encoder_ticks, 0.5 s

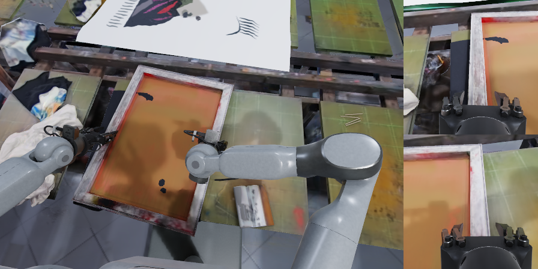R joints 35 66 -87 109 144 19 72, 522 -49 38, 60 -9 -80, -16 -99 -1, 68. L joints 132 5 -78 -108 -92 24 -14, 517 388 43, 68 -12 -73, -17 -98 0, 65. Camera 136 -36 896, 42 4 -91, 10 -100 0
2448,2794,1055,3293,3684,2269,2870,68,3555,2104,1155,823,1001,2321,1886,65

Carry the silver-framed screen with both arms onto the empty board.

2441,2811,1021,3279,3682,2288,2848,27,3583,2123,1174,843,1005,2280,1891,25
